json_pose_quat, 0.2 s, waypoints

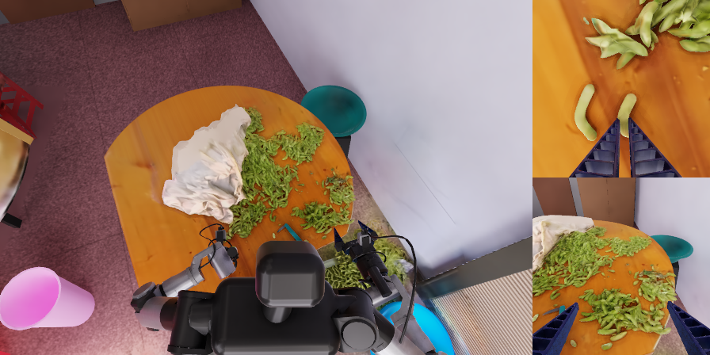R 346 -313 224, 93 27 -25, 28 -96 1, 103. L 287 190 18, 35 3 -94, 9 -100 0, 12. Camera -81 44 1408, 48 -3 -88, -1 -100 2
{"right": {"position": [0.346, -0.313, 0.224], "rotation": [0.083, -0.781, -0.113, -0.608], "gripper": 0.103}, "left": {"position": [0.287, 0.190, 0.018], "rotation": [0.008, -0.983, -0.043, -0.176], "gripper": 0.012}}

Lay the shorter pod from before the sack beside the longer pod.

{"left": {"position": [0.286, 0.189, 0.013], "rotation": [0.008, -0.983, -0.045, -0.175], "gripper": 0.020}}
